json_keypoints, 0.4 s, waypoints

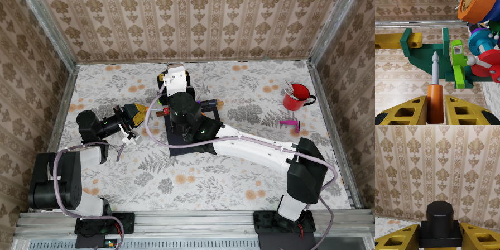R 352 56 374, 98 17 1, 17 -98 3, 34. L 330 166 215, 48 -88 2, 1 -2 -100, 14. Camera -161 0 965, 50 2 -87, 0 -100 -2
{"right": {"points": [233.4, 35.3, 372.7, 346.8, 82.8, 373.3, 356.2, 29.7, 375.0]}, "left": {"points": [273.1, 272.0, 212.5, 330.4, 166.1, 198.5, 330.0, 166.8, 232.1]}}

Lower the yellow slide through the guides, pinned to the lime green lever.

{"right": {"points": [235.3, 34.6, 348.9, 349.2, 79.3, 348.7, 357.6, 31.8, 350.4]}, "left": {"points": [273.1, 272.1, 212.6, 330.4, 166.3, 201.8, 330.1, 166.8, 228.9]}}
